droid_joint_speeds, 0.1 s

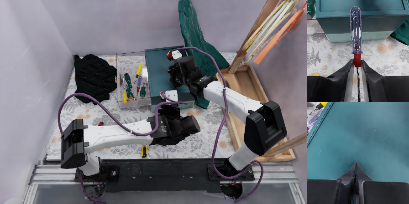R joints 32 95 73 -9 0 0, 412 -52 183, 73 44 -52, 53 -85 2, 0. L joints -77 96 79 -42 -60 -63, 216 -37 196, 90 -5 -43, 1 -99 13, 11. Camera -129 21 853, 52 2 -85, -1 -100 -3

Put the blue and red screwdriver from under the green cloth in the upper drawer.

[0.00, 0.00, 0.00, 0.01, 0.00, 0.00, 1.00, 0.44, -0.27, -0.21, 0.29, 0.33, 0.44, 1.00]
